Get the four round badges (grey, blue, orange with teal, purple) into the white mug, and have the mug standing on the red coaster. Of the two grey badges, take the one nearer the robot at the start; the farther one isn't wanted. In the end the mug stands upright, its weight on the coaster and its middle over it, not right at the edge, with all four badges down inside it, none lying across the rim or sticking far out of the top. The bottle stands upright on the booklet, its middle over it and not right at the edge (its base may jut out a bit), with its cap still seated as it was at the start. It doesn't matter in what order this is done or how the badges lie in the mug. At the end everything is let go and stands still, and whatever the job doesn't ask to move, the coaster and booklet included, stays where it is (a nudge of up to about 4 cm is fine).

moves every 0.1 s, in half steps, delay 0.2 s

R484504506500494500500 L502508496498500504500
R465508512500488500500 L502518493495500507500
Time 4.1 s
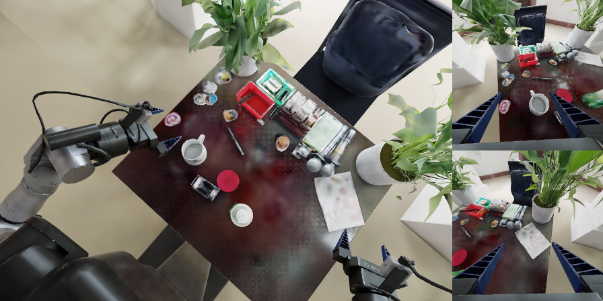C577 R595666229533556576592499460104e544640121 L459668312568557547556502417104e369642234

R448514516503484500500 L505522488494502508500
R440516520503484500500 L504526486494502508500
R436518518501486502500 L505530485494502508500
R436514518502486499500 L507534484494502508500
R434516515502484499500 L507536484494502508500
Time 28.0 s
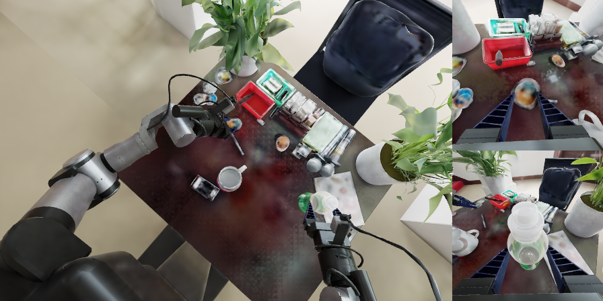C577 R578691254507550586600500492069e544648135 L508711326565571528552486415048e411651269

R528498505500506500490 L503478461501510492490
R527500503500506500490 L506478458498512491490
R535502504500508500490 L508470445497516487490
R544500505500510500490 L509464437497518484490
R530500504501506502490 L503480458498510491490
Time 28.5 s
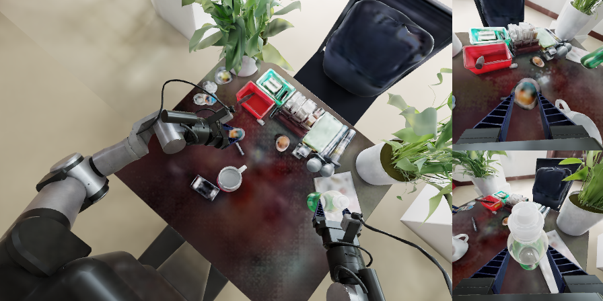C577 R588691254513550586599500485069e546648138 L511702311576563516536479409048e403651266

R530500504500506500490 L504478459498510491490
R538500504500508500490 L507470444497516487490
R544498505500510500490 L508464438498518486490
R530500504500506500490 L504480459499510490490
R528502505500506500490 L506480458498510491490
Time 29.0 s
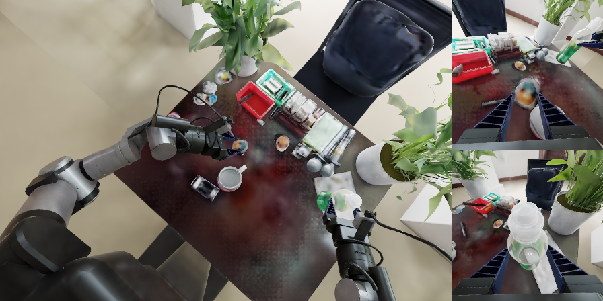C577 R597691255519550584597500478069e548647141 L513694298584554505522474406048e397651264

R535506504500508500490 L507472441497516487490
R542506506501510502490 L509464434497518484490
R527504503500506500490 L503480458498512491490
R524510503500508500490 L503478458498514489490
R532520504500512500490 L507470444496520483490e498508486
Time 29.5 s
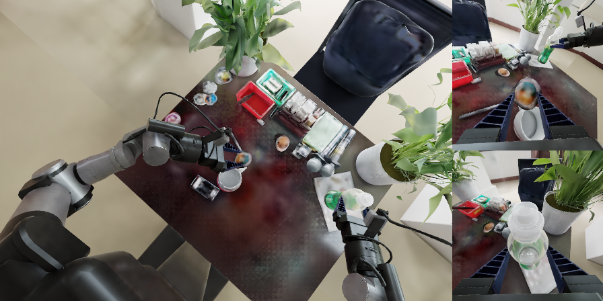C577 R604692256524550583596500472069e549647145 L515688287589545495509471405048e394651262

R527518503500510500490 L506478455497516487490
R515516503500508500490 L501492483499506496490
R510520502501510502490 L497502497
R507520502501506502490
R504516502
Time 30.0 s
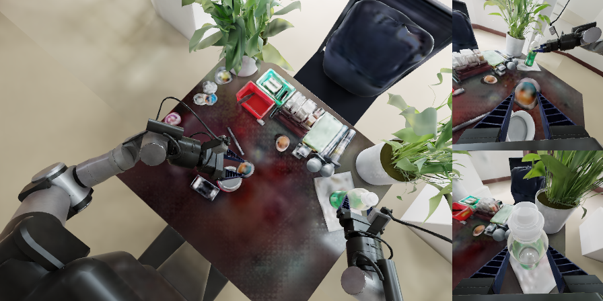C577 R610696256532550581593500463069e548649149 L516683278592537484495470405048e394652260

R503508500500500500536
R498504501500500500536
R498502501500500500525
R498502501500500500506
hold
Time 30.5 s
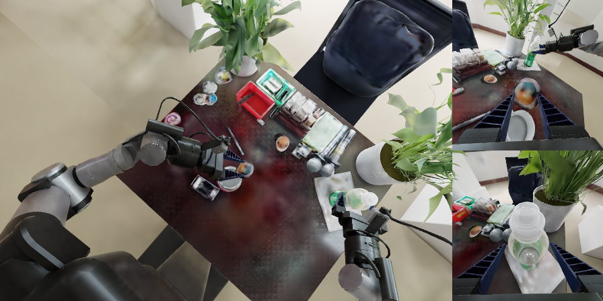C577 R611698256533550581593500462100e547649149 L516683278592537484495470405048e394652260

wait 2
R492486481
R485472461
R481462448498500501460
R477458446497498503460
R483466459498498501460
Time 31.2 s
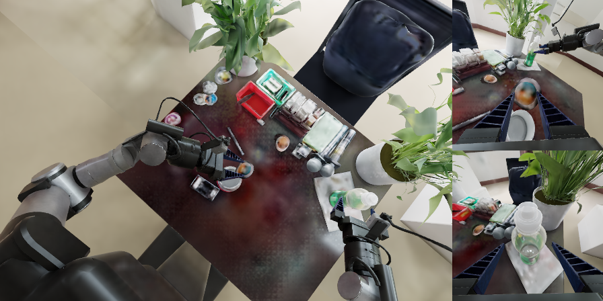C577 R609695251532550580593501462096e546649144 L516683278592537484495470405048e394652260

R465472477495496512460
R441472487491492523467
R459472496495492515483
R457482508493494516500
R440488520488492523500
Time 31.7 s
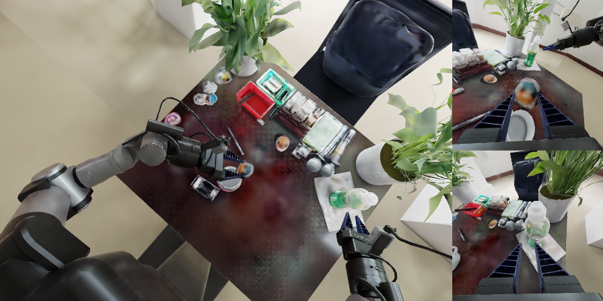C577 R599687244523557579593510465027e547646136 L516683278592537484495470405048e394652260

R450484522493492516500
R452488520493492516500
R439492524490492525500
R451490523493492519500
R454492521492492518500
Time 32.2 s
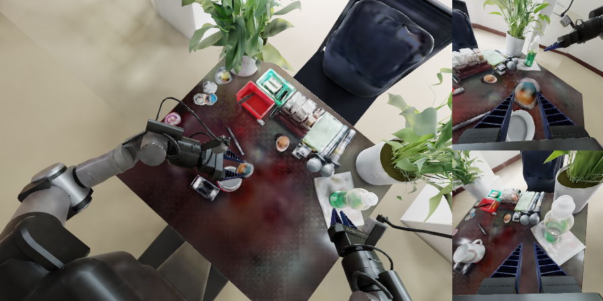C577 R586684248507566575592525470025e551644140 L516683278592537484495470405048e394652260

R440494522490492522500
R450490522494494518500
R452494520493494519500
R441492524490492525500
R450490522493492519500
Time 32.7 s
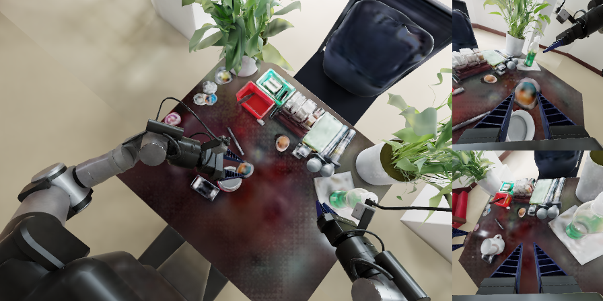C577 R572682254490571570588539473025e555642149 L516683278592537484495470405048e394652260

R452492520492494518500
R440494522488494523500
R450492522493492519500
R452494520493492519500
R440492522490492525500
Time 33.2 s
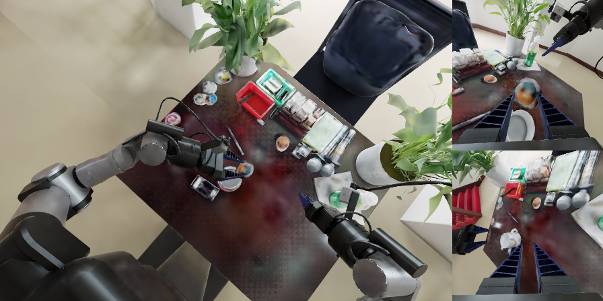C577 R558680259472572563580554475025e557641159 L516683278592537484495470405048e394652260

R449492520491494521500
R452492520492494518500
R440492522488492523500
R452492520493494519500
R453494519493494519500
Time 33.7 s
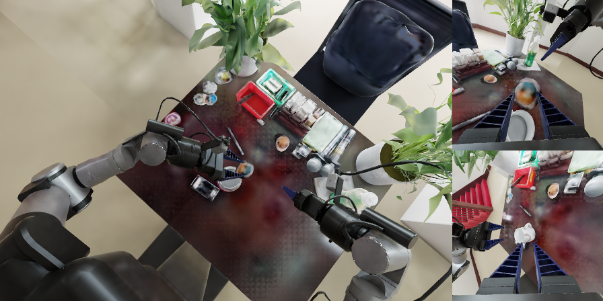C577 R542678266452569554569568475025e556640171 L516683278592537484495470405048e394652260

R440492522490492525500
R449492520491494521500
R453498519492494518500
R452502520490494519500
R453500519492492518500
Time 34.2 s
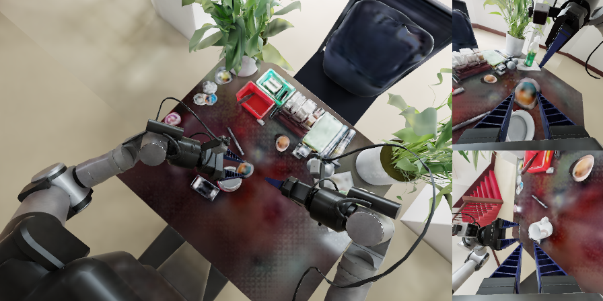C577 R531676270439563547558577473025e553639181 L516683278592537484495470405048e394652260

R474502509495496512500
R479508510497498505500
R482514510
R481512511500498503500
R485510507
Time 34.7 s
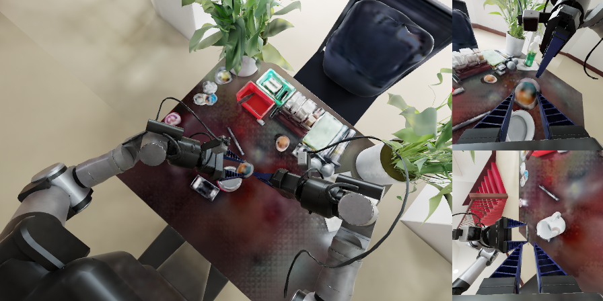C577 R522678274430558542551581471025e550638189 L516683278592537484495470405048e394652260

R488508508e503496500
R493506504e506496498
R498508501
R497506503
R493506504
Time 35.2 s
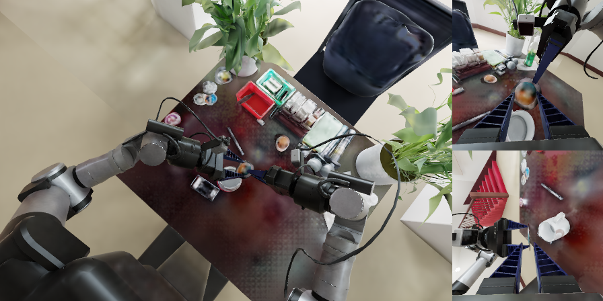C577 R518680276429557541550582471025e549637191 L516683278592537484495470405048e394652260

R491506505
R493506504
R497504500
hold
hold
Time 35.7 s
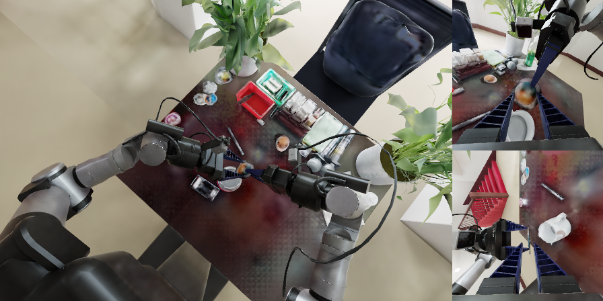C577 R517681277429557541550582471025e548638191 L516683278592537484495470405048e394652260

hold
hold
R500500500500500500476
R500500500500500500476
R500500500500500500490
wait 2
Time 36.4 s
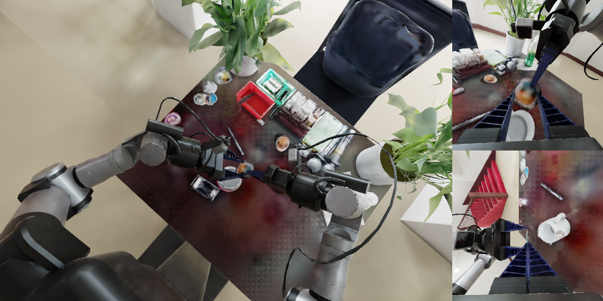C577 R517681277429558541550582471003e548638191 L516683278592537484495470405048e394652260

hold
L500500500500500500514
L500500500500500500512
R506496498 L481494503498500501515
R513492494 L466488506500498503507
R516490488499502496498 L451492523502494509500
